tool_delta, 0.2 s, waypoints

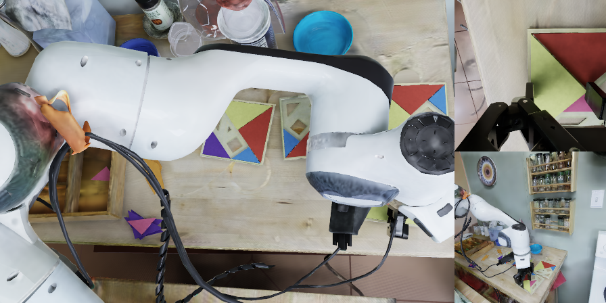R 102 836 153, 0 100 0, 18 0 98, 59. Camera 856, -22 93 30, 97 23 0

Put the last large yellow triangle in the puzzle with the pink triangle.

R499498503501499499490
